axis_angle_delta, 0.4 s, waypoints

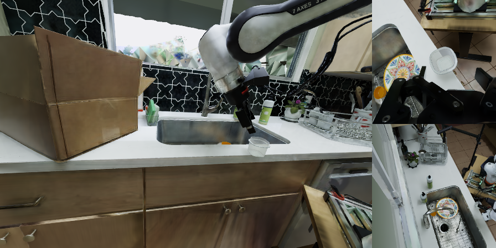R 4 442 371, 34 -53 -78, -94 -19 -29, 88. Camera -515 418 510, 81 49 -33, 54 -83 10

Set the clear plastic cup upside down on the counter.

position: -0.5 2.7 -3.7; rotation: -0.94 0.00 0.35 33.2
